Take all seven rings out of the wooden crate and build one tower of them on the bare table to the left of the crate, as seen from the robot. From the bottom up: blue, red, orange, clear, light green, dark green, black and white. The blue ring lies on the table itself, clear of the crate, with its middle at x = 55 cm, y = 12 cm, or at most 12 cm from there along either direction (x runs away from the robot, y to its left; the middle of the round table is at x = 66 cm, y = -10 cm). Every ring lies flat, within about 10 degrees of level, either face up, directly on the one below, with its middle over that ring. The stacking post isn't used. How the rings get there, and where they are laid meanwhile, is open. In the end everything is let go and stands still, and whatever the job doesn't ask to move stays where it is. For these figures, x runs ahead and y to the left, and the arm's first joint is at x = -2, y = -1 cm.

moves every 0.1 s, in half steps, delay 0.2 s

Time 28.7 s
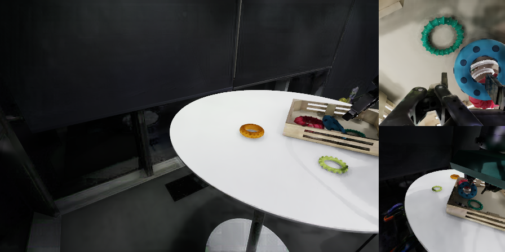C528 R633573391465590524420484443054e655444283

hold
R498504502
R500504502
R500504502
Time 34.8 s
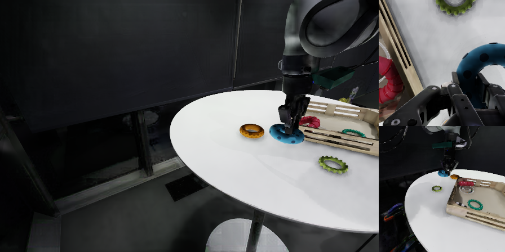C528 R577576374509599490419502441028e633452294

R498528502504504489490
R499522504506504491490
R499518506507504492490
R499516506507504492490
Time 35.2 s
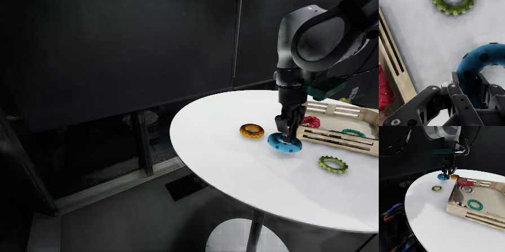C528 R577582373512599488419502441028e631454297

R499512506507504494490
R500510508507504494490
R500510508509504494490
R499512506507504494490
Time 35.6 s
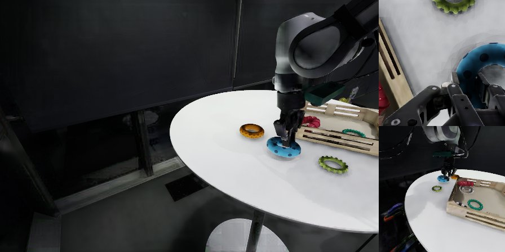C528 R577586373512599488419502442028e630456298

R499508506507504494490
R501504506507504494490
R501502506507504494490
R501502506507504494490
